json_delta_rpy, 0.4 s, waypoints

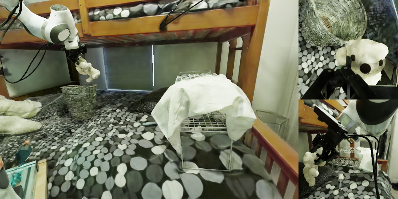R 380 592 493, 24 65 -72, 78 31 54, 52. Camera 226 -500 514, 50 81 -29, 84 -54 -4

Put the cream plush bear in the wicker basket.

{"arm": {"position": {"x": -35.3, "y": 77.9, "z": -6.6}, "rotation": {"roll": 12.7, "pitch": 4.8, "yaw": -2.3}, "grip": 0.15}}
